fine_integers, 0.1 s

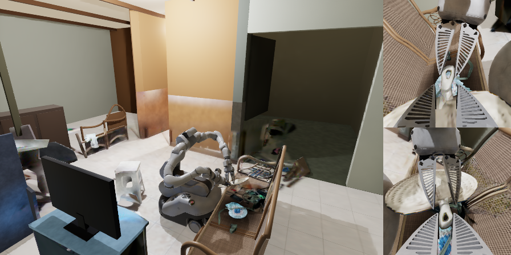R 437 -25 232, 44 64 -63, 87 -12 48, 29. L 441 27 226, 37 -65 -66, -90 -10 -42, 49. Camera 887 -1717 1359, -43 85 -30, 89 45 0
43715,-2468,23180,-18602,-19879,-12838,2916,44111,2694,22636,18459,-19723,11916,4853

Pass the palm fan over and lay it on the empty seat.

43601,-3695,23080,-19020,-19448,-13104,0,43166,5501,25083,18928,-19343,12044,5406
